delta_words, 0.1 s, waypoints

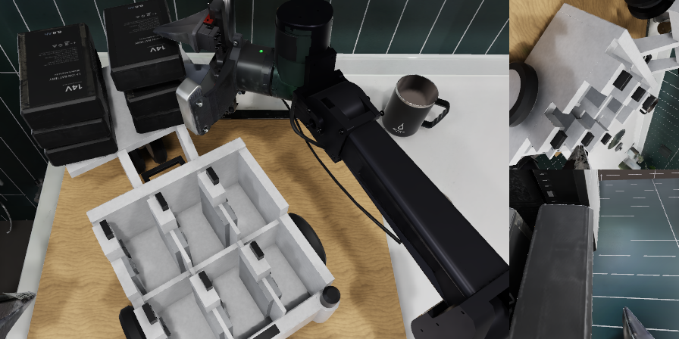R -93 405 420, -94 11 32, -9 -99 8, 59. L -233 483 120, 39 71 59, 8 -66 75, 0. Camera 753, 3 86 52, 100 -4 0

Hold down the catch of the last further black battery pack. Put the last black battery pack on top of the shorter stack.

R right 2 down 36 near 2 tipnear 7 tipright 6 close 1 L right 0 tipaway 0
